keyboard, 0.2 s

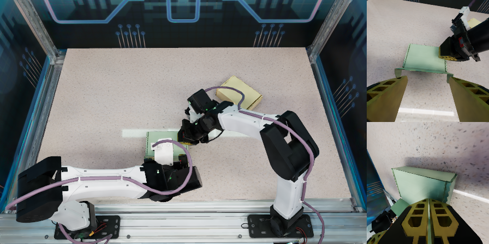R -4 898 446, -57 82 -2, 82 57 3, 0. L -48 832 349, 0 65 76, 99 -9 7, 76. Camera 951, 0 86 50, 100 0 0

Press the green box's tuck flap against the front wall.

L> a6 w9 k1
